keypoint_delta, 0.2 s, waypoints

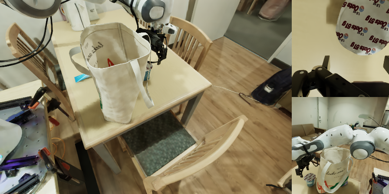R 43 508 672, -12 99 -12, -69 0 72, 88. Camera 605, 0 78 62, 100 -1 0

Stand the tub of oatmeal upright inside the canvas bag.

R490502508496499502501499494
